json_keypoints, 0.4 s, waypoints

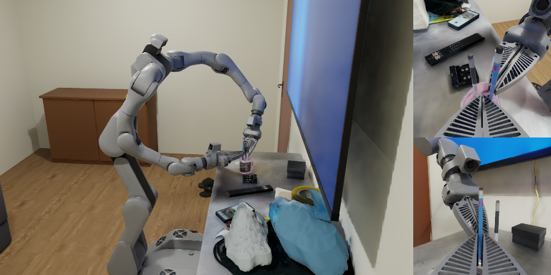R 443 47 112, 78 62 -1, 62 -78 -1, 6. L 473 66 95, -19 -64 -74, -96 29 0, 0. Base. Camera 460 -1829 887, -10 93 -34, 99 11 0
{"right": {"points": [348.6, -27.0, 112.9, 434.7, 57.6, 111.8, 450.8, 37.1, 111.6]}, "left": {"points": [496.3, 142.7, 184.4, 463.8, 68.5, 95.4, 482.9, 62.7, 95.4]}, "base": [0.0, 0.0, 0.000]}

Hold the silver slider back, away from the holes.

{"right": {"points": [348.3, -27.4, 108.5, 436.4, 54.8, 107.3, 448.7, 39.1, 107.2]}, "left": {"points": [495.9, 143.7, 182.8, 463.4, 69.7, 93.4, 483.2, 63.9, 93.4]}}
